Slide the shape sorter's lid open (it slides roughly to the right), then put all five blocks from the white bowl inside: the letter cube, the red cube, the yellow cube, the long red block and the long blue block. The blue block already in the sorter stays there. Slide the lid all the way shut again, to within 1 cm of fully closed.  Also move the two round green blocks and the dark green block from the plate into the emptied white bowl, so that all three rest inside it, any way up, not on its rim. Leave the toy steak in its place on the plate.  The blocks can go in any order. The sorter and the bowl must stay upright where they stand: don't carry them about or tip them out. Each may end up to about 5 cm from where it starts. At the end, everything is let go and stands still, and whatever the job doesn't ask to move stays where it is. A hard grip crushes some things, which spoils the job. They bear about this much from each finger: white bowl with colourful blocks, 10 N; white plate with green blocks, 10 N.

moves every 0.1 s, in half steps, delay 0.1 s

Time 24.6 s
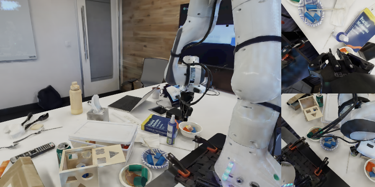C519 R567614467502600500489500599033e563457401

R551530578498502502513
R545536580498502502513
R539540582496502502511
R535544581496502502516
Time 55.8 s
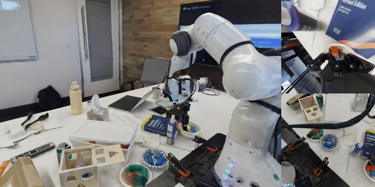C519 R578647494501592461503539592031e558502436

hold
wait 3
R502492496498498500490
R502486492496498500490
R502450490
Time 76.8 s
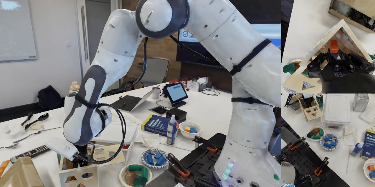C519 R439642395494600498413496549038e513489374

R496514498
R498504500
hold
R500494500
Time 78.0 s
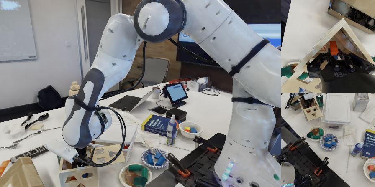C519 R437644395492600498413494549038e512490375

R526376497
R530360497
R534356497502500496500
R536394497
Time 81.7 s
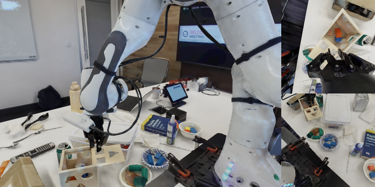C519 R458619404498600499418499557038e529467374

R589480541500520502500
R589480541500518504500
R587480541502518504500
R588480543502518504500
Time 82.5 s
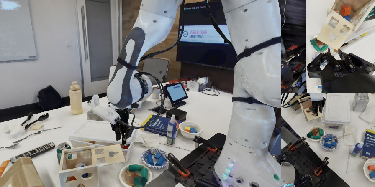C519 R484618417501600499430501571038e538460379

R584478543502516504500
R584478545502514504500
R584478545502514504500
R582480545502514506500
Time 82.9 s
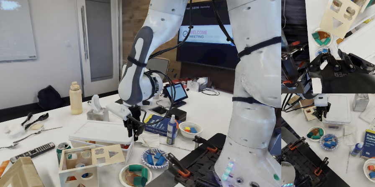C519 R497617423503600499436502577038e543458381

R582480547502516506500
R584480547502516506500
R582480547504516506500
R582480549504514506500
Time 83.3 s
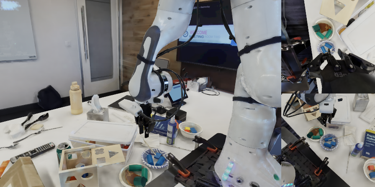C519 R510616429503600499443503582038e548456383

R582480549504514508500
R580480549504514508500
R582480549504516506500
R584478551504516506500
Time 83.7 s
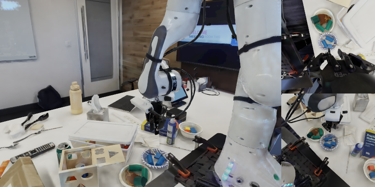C519 R523616435503600499449503586038e552454386

R580480549504516506500
R580480551504516506500
R582482553504516506500
R580484553506516506500
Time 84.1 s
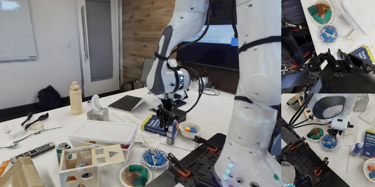C519 R535615442503600498457503590038e557453389

R580486555506518506500
R580488559508518506500
R578490559508518506500
R580494563510518506500
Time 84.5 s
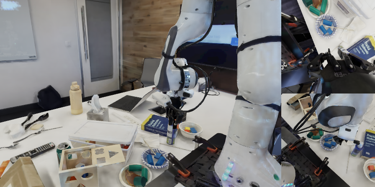C519 R548615448502600498466502594038e561453392

R579496569510518506500
R575500571510518504500
R571506577510516504508
R571514581508514502508
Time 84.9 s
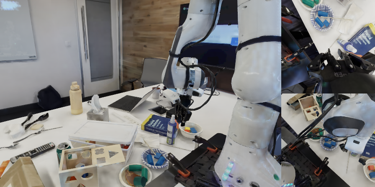C519 R559614454499600500474500597038e565453395

R569518581508512502506
R569526587508512500507
R565532588508512500507
R561534588506512500506
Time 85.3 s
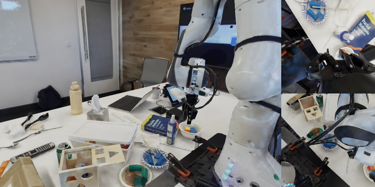C519 R570616464498600503483497598050e568456402

R557540592506512502509
R555546594506514502509
R551548592506514502509
R551552592506516504510
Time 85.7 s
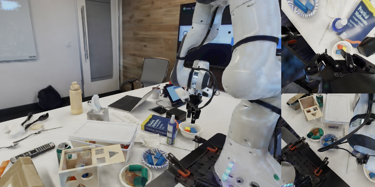C519 R579620475497600505490495599061e569461411

R549554590506516504509
R545554586506516504507
R534544567504510504500
R530540557502506502500
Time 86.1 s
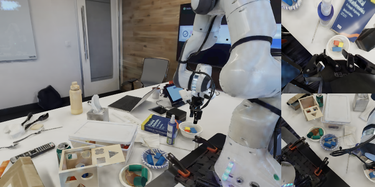C519 R586626485497600507499493600071e572468420

R524536547
R522532543
R523530539e519532531
R521526533e521528527
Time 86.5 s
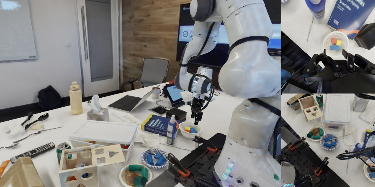C519 R590630490497600508501492600071e573473424

R519522529
R519520527
R517518525502498502500
R515518525
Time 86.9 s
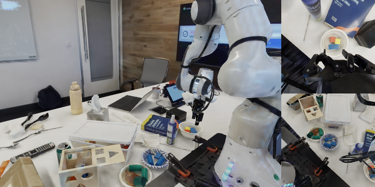C519 R592632493497600508502492600071e575476427

R515518523
R511514518
R507512516
R506510512
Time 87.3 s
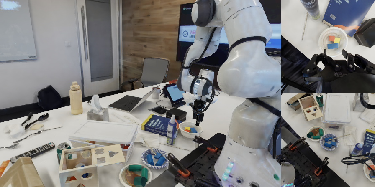C519 R594634495496600508503492600071e576477428

R504508512
R504506510
R506506510
R506506508
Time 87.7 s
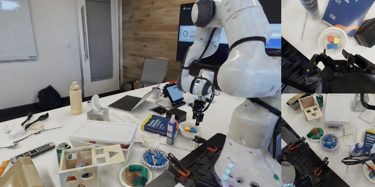C519 R594634495496600508502492600071e576478429

R504506506
R502504502
hold
hold
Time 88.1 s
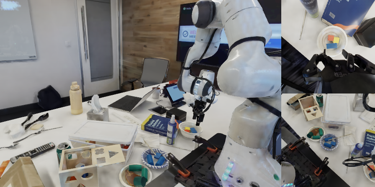C519 R594635496496600508501492600071e577479430

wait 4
R498516502498502498500
R496536506496500494500
R496556508496500494500
R498570510496502492500
R502578510496502492500
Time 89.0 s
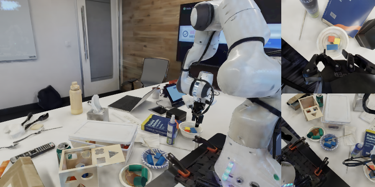C519 R593639496496600507500493600071e576482431

R504578512498504494500
R505568514500504494500
R503558516502504496500
R503538514504504496500
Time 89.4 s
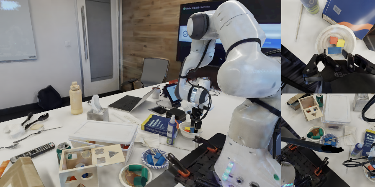C519 R593649496497600504499496600071e575490436

R506522510506504496500
R506510506504504496500
R506504506504504496500
R506500506504504496500
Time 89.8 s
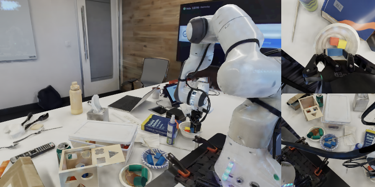C519 R593653497498600504499496600071e575493437

R506500506504504496500
R506502504504504496460
R504502502504504498460
R502502500502504498460
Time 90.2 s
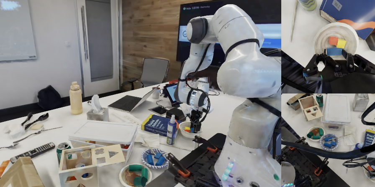C519 R593652497498600505500495600064e575493437

R500502498500502498460
R500504496500502500460
R500504496500500500460
R500502496
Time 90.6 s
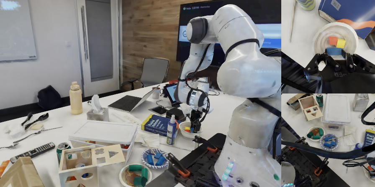C519 R594652498499600506501494600061e575493437

R500502496
R500502496
R500502496
R500502496
R500502496
R500496492
R501490486496500500490
R499456484
R499420482
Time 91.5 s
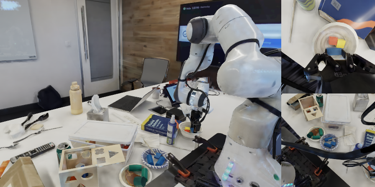C519 R594652498499600506501494600061e575493437

R491380468498496500490
R478348455498494500490
R461358430496488502490
R449380410492484504490
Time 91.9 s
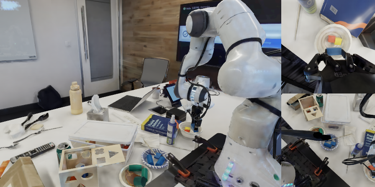C519 R593642497501600508500492600061e573485433

R448406400492482504490
R452424394490482502490
R454430396492480500490
R456432402494480500490
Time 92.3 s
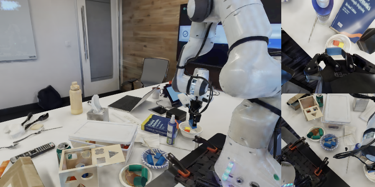C519 R585631486500600506493494600061e570473423

R453432408496480500490
R451432412496480500490
R451434414496482500490
R445438418498484500490
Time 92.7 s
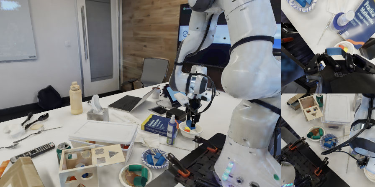C519 R578625474500600503484497599061e567465415

R439442420498484500490
R437444422498484500490
R433448425498484500490
R429452429498484502490
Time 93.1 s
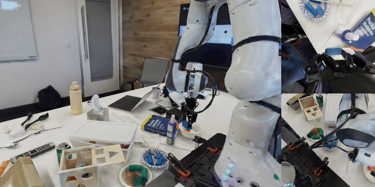C519 R569620463501600502477499597061e564459406

R429456431498484502490
R426460435498482502490
R424462437498480502490
R424464439498480504490
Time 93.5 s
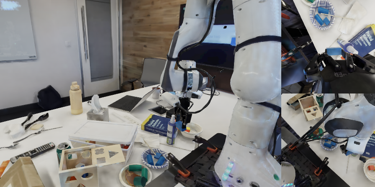C519 R557617454501600501468500595061e561456398

R420468441498480504490
R420470443498482504490
R420472445500482502490
R418474447498482502490
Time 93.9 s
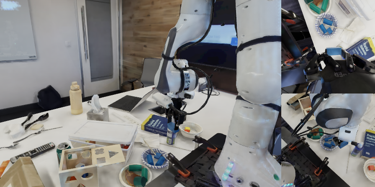C519 R545615447501600501459500591061e559454392

R418476447498482502490
R420476451498482502490
R418478451498482502490
R414480451498482502490
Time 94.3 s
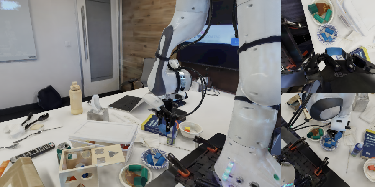C519 R532615440501600501451499587061e556453388

R412480455496484502490
R410482457496484502490
R409484459496484502490
R411486461496484500490
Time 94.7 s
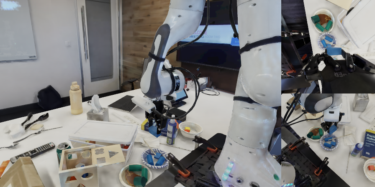C519 R519614433500600502444498583061e554453384

R411490461496484498490
R411492461496484496490
R417494463496484496490
R439496474496488496490
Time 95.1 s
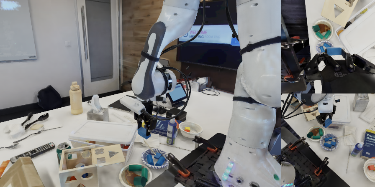C519 R506613427498600502437497578061e551454381

R451498480498490494490
R458496486500490492490
R462496487500492490490
R466494489502492490490
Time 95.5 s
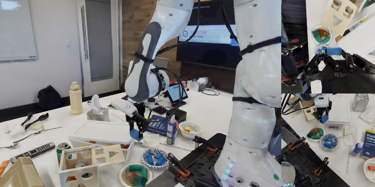C519 R498613423498600502433497574061e547455380

R472494493502494492490
R480494497502494492490
R484494499500496492490
R486492499500496492490
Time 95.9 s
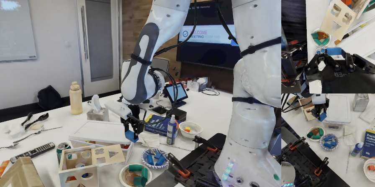C519 R493613421500600504431497572061e545456378

R486492499502496492490
R488490500502496492490
R492492502500496492490
R498492504500498492490
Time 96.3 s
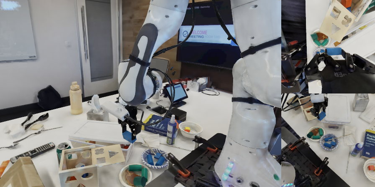C519 R490613420500600505430497571061e544456377

R502490508500498494490
R504490508500500494490
R504490508500500494490
R504490506500500494490
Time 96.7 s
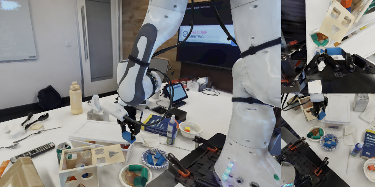C519 R490613420501600506430497571061e543457376

R502490504
R500492502
R500494500
R502496498
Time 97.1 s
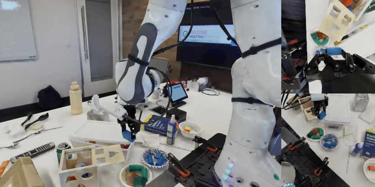C519 R490613421503600506429498571061e543457376

R502496498
R502496498
R502496498
R500496498
R502496498
R502498498
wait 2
